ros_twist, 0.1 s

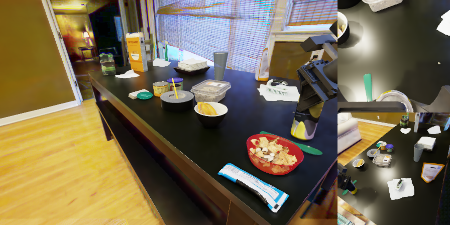R 254 -57 103, 64 -14 -75, -22 -98 0, 52. Camera 157 510 324, 72 -53 -45, -61 -79 -6

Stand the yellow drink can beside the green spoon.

twist: {linear: {x: -0.002, y: 0.000, z: 0.004}, angular: {x: 0.00, y: 0.00, z: 0.00}}
gripper: {position: 0.041}
